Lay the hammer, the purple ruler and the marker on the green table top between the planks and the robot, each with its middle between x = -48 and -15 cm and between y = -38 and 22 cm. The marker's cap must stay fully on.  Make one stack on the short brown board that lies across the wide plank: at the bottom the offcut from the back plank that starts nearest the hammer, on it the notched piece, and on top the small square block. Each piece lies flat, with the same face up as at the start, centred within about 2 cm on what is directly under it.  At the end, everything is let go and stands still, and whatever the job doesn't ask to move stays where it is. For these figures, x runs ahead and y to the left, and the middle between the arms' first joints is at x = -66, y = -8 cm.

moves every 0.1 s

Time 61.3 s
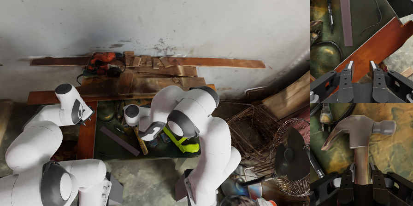C558 R469791386494597522592497540026e536646335 L403750373500600501440501420031e418634267

R509500501
R509500500
R507499499
R506499497
R504499497
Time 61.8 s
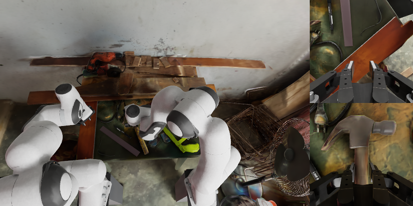C558 R470791387495597522592496538026e536646335 L403750373500600501440501420031e418634267

R503498497
R502497498
R501496499
R501496500
R501497500
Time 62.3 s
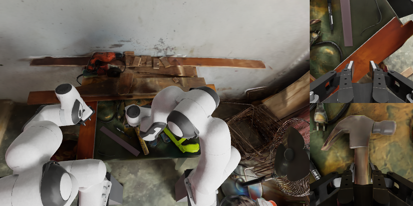C558 R471791386495597522592496539026e536646335 L403750373500600501440501420031e418634267

R501498500
hold
hold
hold
hold
R500500501500500500532
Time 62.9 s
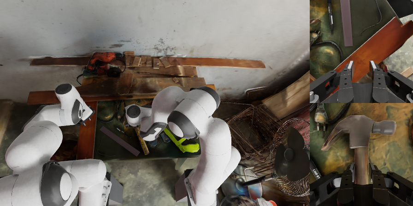C558 R471791386494597522592496539026e536645334 L403750373500600501440501420031e418634267

R500500501500500500532
R500500501500500500532
R501503499499500500524
R503508497498500499516
R504510496498500499508
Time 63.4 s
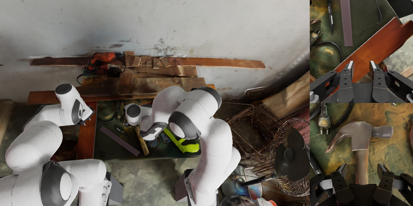C558 R470788387494597524592497539059e537644333 L403750373500600501440501420031e418634267

R503509497
R501508499
R499506501
R498504502
R497502502
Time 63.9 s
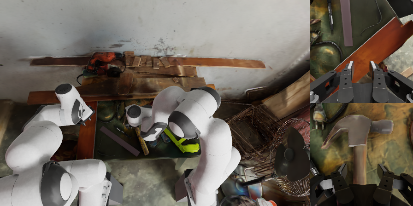C558 R472790386495597522592496538059e537645334 L403750373500600501440501420031e418634267

R496501503
R495500502
R496500502
R497500500
R498489500
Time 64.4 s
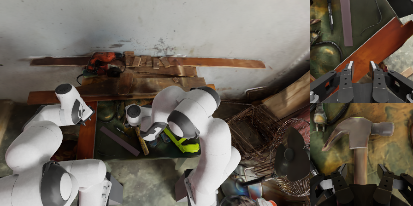C558 R471790387494597522592497538059e537645334 L403750373500600501440501420031e418634267

R500477500
R505466508
R512457515
R520459525
R526465531502499498500
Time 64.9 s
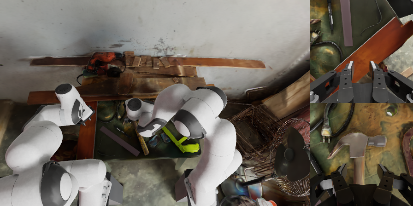C558 R471781393492597522592499539059e542642333 L403750373500600501440501420031e418634267

R529474534
R529481535502499499500
R527485535
R525486536502499500500
R522486536
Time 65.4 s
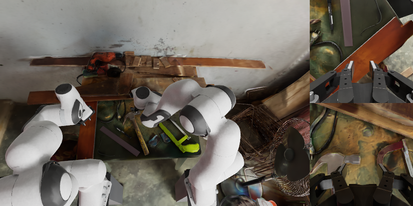C558 R481775409491596525592498540059e548641335 L403750373500600501440501420031e418634267

R521487536502499501500
R520488537
R519490538501498502500
R518493539
R517495539501498502500
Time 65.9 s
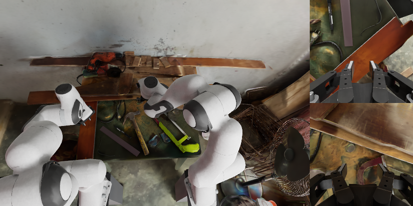C558 R489770425490595528591498541059e552641338 L403750373500600501440501420031e418634267

R517497540
R516497540501498502500
R515498541501498502500
R515498541501498502500
R515499541501498502500
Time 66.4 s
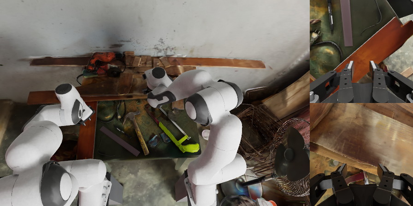C558 R497768441487594530590498543059e556645345 L403750373500600501440501420031e418634267

R515499541501498503500
R515499542501498503500
R515499542
R515499543501499502500
R515500542501498502500
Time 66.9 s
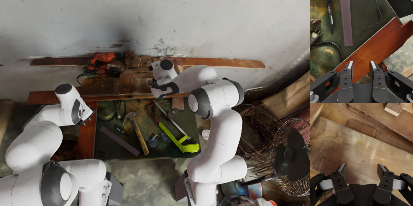C558 R505767458484593533590500544059e560650352 L403750373500600501440501420031e418634267

R514500542
R514500541500498502500
R514499542
R514499542500498502500
R513499543
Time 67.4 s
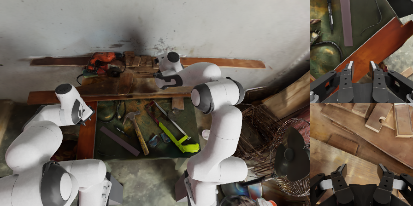C558 R513766474482592536589500545059e565656359 L403750373500600501440501420031e418634267

R513499543500498502500
R512499543500497502500
R512499544500497502500
R512499544500497502500
R511499545500497503500
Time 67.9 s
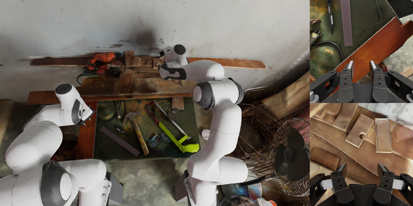C558 R521765491480590538588500547059e569665366 L403750373500600501440501420031e418634267

R504500532500498502500
R502500529500498502500
R500500526499498502500
R500499525499497502500
R498499519499498502500
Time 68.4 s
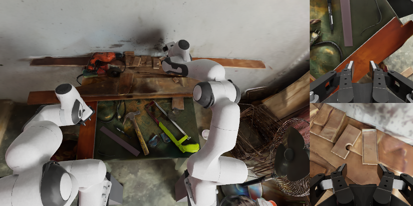C558 R526765502478589539588501548059e571673371 L403750373500600501440501420031e418634267

R498499517
R496499514
R495499513499497501500
R494498511499497501500
R494498510499498501500
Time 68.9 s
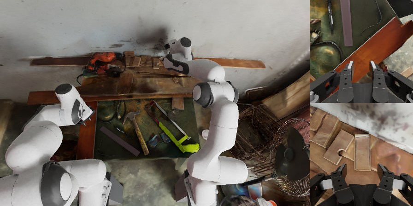C558 R529765507477589540588501548059e571678374 L403750373500600501440501420031e418634267

R494499509
R494499508499498501500
R493498508499497501500
R491498505498497501500
R490498502498498501500
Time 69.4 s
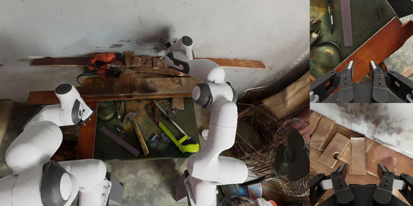C558 R530764511477589540588501548059e572681375 L403750373500600501440501420031e418634267

R489498500
R488499499
R488499498498498501500
R488499497498498501500
R490498498
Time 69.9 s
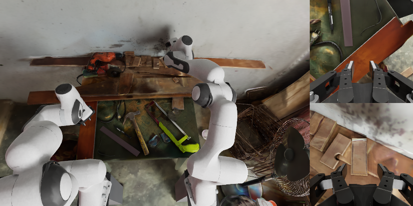C558 R529764511476589539587502549059e571682375 L403750373500600501440501420031e418634267

R493499499
R496499500
hold
hold
R502501500
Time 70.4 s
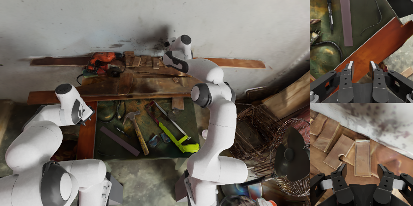C558 R527764510475589538587503550059e570683375 L403750373500600501440501420031e418634267

R502501500
R502501500
R502500500
R502500500
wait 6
R498509503
R497519505
R495526509
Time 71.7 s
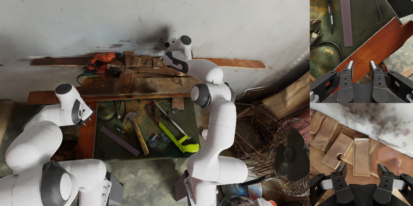C558 R527766511476589538587503550059e570684376 L403750373500600501440501420031e418634267

R494529511
R493527513
R495518511
R496513511
R497509511
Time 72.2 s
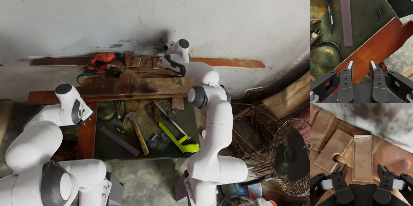C558 R526775512475589537587503550059e568691378 L403750373500600501440501420031e418634267

R497508510
R498509509
R498510508
R498510508
R498510507
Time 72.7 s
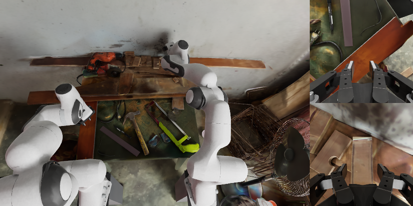C558 R525777514475589538587503550059e567696379 L403750373500600501440501420031e418634267

R498507506
R499505504
R500503503
R501501503
R501501502
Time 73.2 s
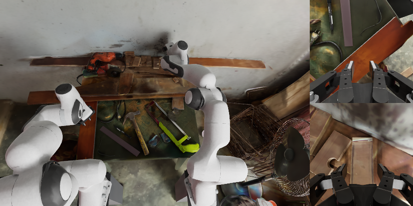C558 R524779515475589538587503550059e566698379 L403750373500600501440501420031e418634267

R501501502
R500502501
hold
hold
hold
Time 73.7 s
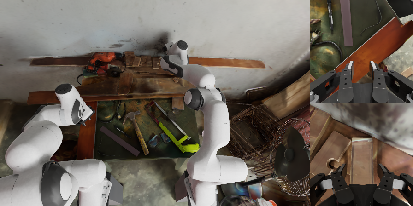C558 R524779516475589538587503550059e565699380 L403750373500600501440501420031e418634267

hold
hold
hold
R501499500500501499460
R501499500500501499460
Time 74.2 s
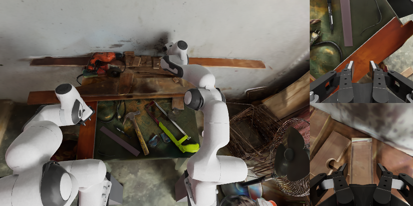C558 R524779516475589538587503550051e565699380 L403750373500600501440501420031e418634267

R500499500500501500460
R500499499500501500460
R501501499500501500460
R501500499500501500460
R500491498500501500460
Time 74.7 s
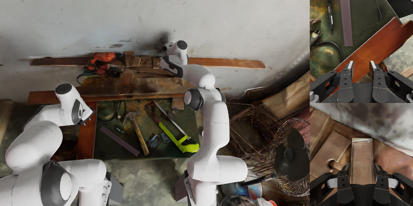C558 R524779516476589539587502549041e565699380 L403750373500600501440501420031e418634267

R500483497
R500471495
R500460494
R500466492
R500477490
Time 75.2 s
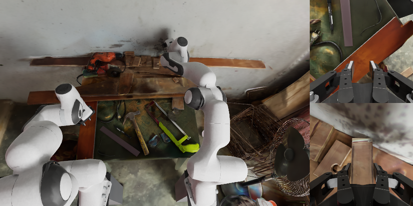C558 R524770517476588541588501548041e565695379 L403750373500600501440501420031e418634267

R501489489
R502497489
R502500490
R502499491
R501497493
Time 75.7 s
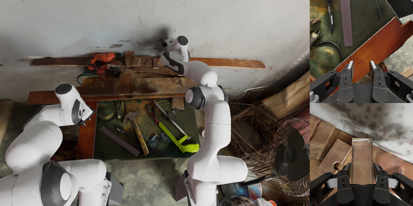C558 R525769516477589540588501548041e566693378 L403750373500600501440501420031e418634267

R499496494
R497498496
R496500497
R497501499
R498502501
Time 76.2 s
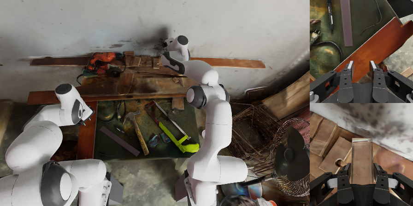C558 R524768514477589538587502549041e567690378 L403750373500600501440501420031e418634267

R499501502
R499500503
R499500503
R499500503
R499501502
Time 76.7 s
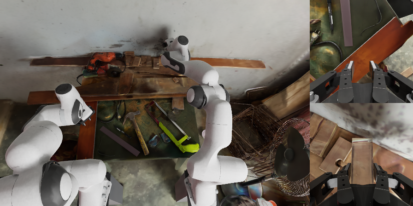C558 R525768514476589539587502549041e567690378 L403750373500600501440501420031e418634267

R499501502
R499501502
R499501502
R499501502
R490499495500502501490
R481497488500503500490
R471495479500506500490
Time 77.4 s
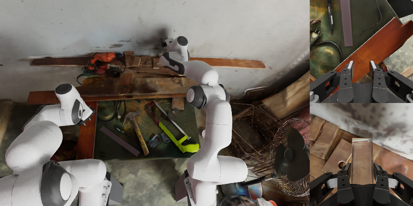C558 R521768514475588540588504547041e566689377 L403750373500600501440501420031e418634267

R465493471499507499490
R464489465498508497490
R469487463498509496490
R473486462499509495490
R477486462499509494490
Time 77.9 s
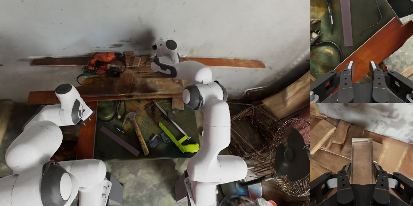C558 R505767505475588540591508540041e560681374 L403750373500600501440501420031e418634267

R478487462499510494490
R479488463500510494490
R478488463500510494490
R478489464500510495490
R478490464500510495490
